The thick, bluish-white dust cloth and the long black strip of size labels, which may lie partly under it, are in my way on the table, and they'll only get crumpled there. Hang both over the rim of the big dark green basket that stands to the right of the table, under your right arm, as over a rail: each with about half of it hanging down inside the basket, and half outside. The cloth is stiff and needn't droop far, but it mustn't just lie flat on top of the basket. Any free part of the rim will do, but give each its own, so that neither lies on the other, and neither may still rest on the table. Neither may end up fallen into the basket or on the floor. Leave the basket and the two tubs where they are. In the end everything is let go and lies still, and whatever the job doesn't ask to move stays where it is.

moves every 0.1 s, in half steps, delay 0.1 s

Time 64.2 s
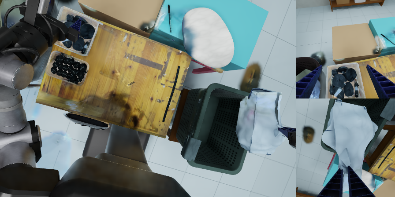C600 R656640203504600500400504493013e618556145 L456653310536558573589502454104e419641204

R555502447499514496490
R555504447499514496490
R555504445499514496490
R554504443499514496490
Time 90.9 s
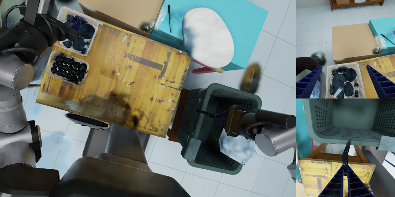C600 R607675213500600501478501402010e623573157 L456653310536558573589502454104e419641204

R506566491498510500490
R505570495
R501552496
R501552496
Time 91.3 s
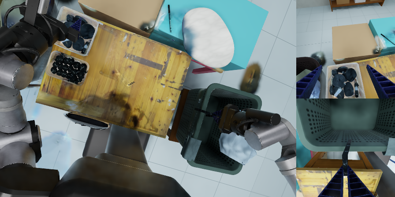C600 R607686213500600500475500403010e624579159 L456653310536558573589502454104e419641204

R502560500
R499558494e497548505
R502532498e498532498
R500526500
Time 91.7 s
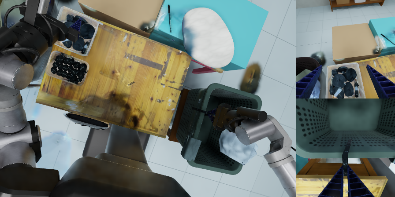C600 R607697212500600500475500403010e623586161 L456653310536558573589502454104e419641204

R503528504
R500528498
R502524498
R500520498
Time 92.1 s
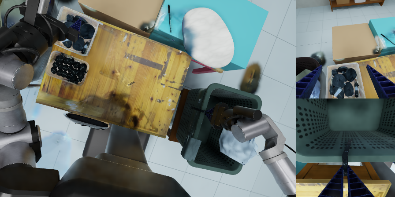C600 R607702213500600500475500403010e623590161 L456653310536558573589502454104e419641204

R500516500
R502514500
R502512500
R502514498
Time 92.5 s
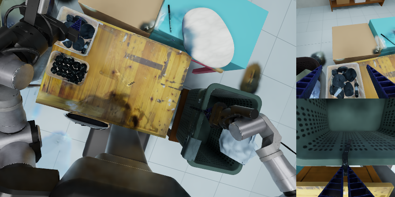C600 R608705213500600500475500403010e622592162 L456653310536558573589502454104e419641204

R500512498
R500506498
hold
hold
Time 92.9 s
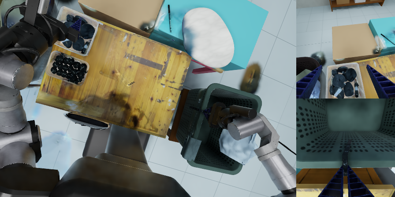C600 R608706212500600500475500403010e622593162 L456653310536558573589502454104e419641204

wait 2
R500500500500502500525
R500500500500502500525
R500500500500500500519
hold
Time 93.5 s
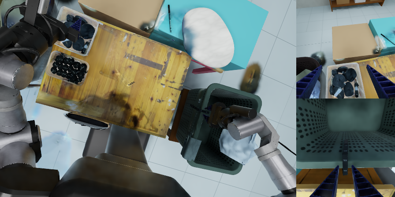C600 R608706212500600500474500403034e622593162 L456653310536558573589502454104e419641204

hold
hold
hold
R500464500
